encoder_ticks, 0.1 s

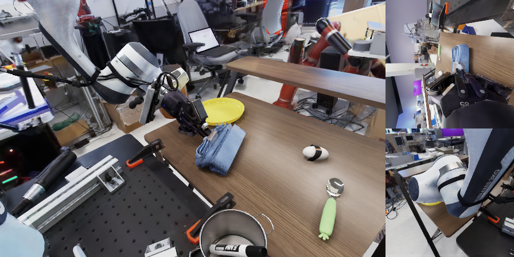R joints 72 55 -39 -118 -25 129 43, 470 88 59, 13 -86 -50, -23 47 -85, 9. Camera 183 -330 411, 43 73 -54, 80 -58 -15
2868,2677,1610,709,1761,3511,2535,9

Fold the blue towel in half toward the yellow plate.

2798,2518,1593,612,1762,3604,2405,0
